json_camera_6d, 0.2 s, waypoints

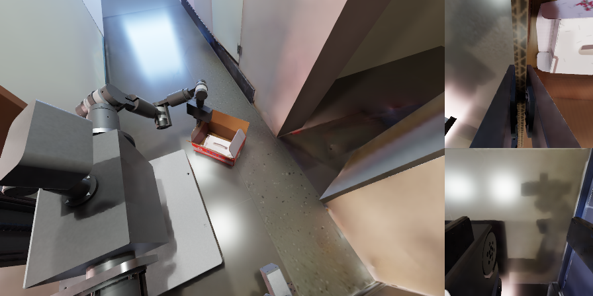R 168 479 546, 1 50 86, 37 80 -47, 86. L -160 -158 1092, -16 59 79, 89 43 -14, 4. Camera 1072, -1 -50 -87
{"right": {"position": [0.168, 0.479, 0.546], "rotation": [0.928, -0.326, 0.180, 0.372, 0.801, -0.469], "gripper": 0.086}, "left": {"position": [-0.160, -0.158, 1.092], "rotation": [0.423, -0.685, 0.594, 0.892, 0.430, -0.139], "gripper": 0.004}}

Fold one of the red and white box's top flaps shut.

{"right": {"position": [0.167, 0.479, 0.546], "rotation": [0.927, -0.327, 0.181, 0.374, 0.800, -0.469], "gripper": 0.086}, "left": {"position": [-0.145, -0.162, 1.095], "rotation": [0.543, -0.627, 0.559, 0.822, 0.534, -0.200], "gripper": 0.000}}
